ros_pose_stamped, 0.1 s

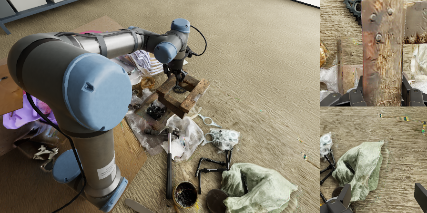R 373 -360 424, 47 0 -88, 0 -100 0, 88. L 607 352 171, -1 0 -100, 15 -99 -1, 49. Camera 135 -7 779, 40 39 -83, 71 -71 1
right_pose: {position: {x: 0.3728, y: -0.3599, z: 0.4236}, orientation: {x: -0.970, y: -0.001, z: -0.243, w: 0.002}}
right_gripper: {position: 0.0876}
left_pose: {position: {x: 0.6069, y: 0.3519, z: 0.1707}, orientation: {x: -0.997, y: -0.074, z: 0.004, w: 0.002}}
left_gripper: {position: 0.0494}

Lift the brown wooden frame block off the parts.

right_pose: {position: {x: 0.3728, y: -0.3599, z: 0.4237}, orientation: {x: -0.970, y: -0.001, z: -0.243, w: 0.002}}
left_pose: {position: {x: 0.6601, y: 0.3137, z: 0.1724}, orientation: {x: -0.997, y: -0.074, z: 0.001, w: 0.003}}
left_gripper: {position: 0.0094}
